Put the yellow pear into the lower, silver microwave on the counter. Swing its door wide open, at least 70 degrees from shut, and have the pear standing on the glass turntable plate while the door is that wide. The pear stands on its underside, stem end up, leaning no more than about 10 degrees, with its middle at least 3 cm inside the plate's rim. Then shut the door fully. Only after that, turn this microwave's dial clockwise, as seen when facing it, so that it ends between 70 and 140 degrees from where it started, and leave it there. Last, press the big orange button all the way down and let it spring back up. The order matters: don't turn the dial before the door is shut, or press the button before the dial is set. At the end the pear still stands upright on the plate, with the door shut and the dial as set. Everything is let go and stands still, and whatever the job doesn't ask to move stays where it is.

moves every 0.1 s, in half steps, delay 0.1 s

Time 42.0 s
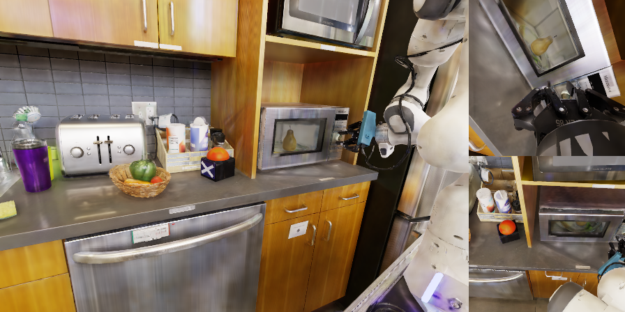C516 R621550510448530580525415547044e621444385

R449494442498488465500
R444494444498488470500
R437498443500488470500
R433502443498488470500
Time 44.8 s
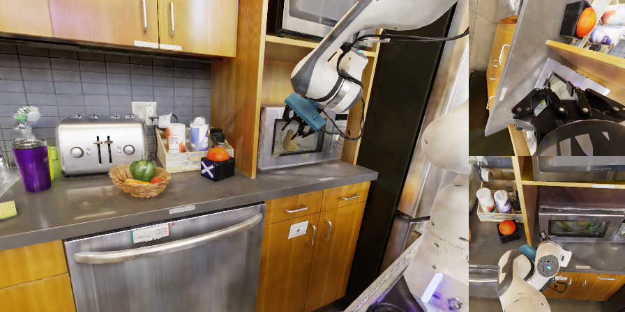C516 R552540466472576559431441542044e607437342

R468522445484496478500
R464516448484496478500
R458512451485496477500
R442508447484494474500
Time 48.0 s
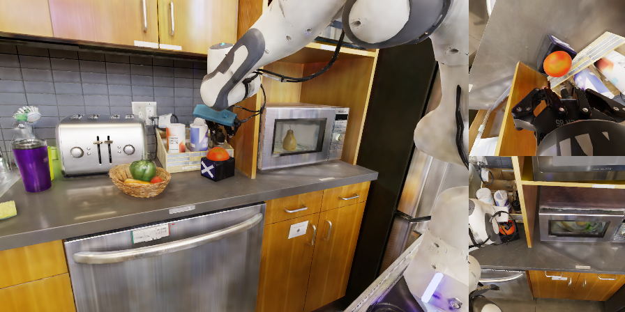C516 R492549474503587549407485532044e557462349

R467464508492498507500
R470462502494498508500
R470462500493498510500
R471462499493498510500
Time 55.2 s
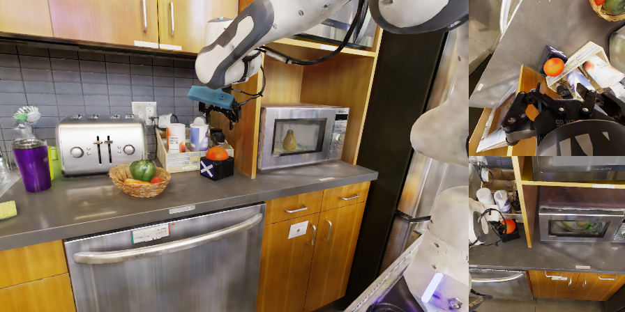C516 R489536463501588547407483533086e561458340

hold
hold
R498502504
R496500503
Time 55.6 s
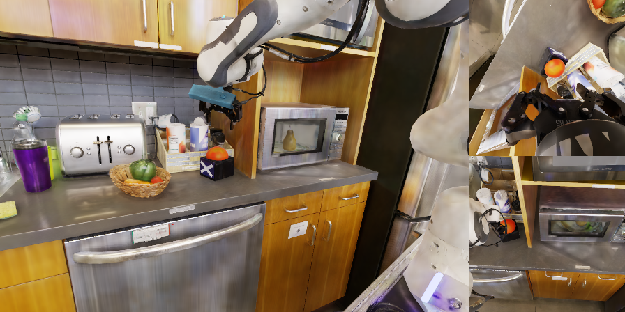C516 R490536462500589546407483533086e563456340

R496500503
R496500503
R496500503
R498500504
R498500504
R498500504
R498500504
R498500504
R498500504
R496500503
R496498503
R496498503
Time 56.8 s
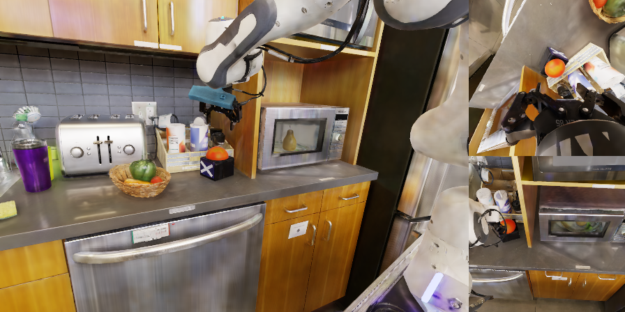C516 R490536462501588547407483533086e562457340

R498498504
hold
hold
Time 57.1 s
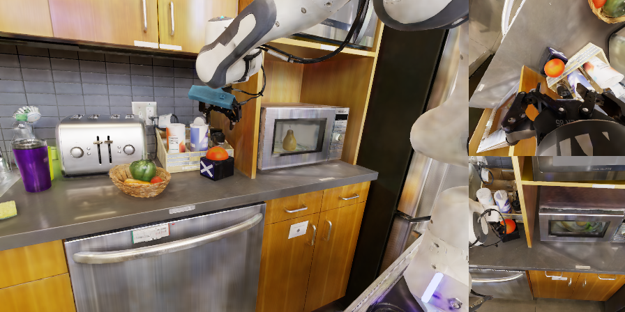C516 R489536462501588547407483533086e562457340

done
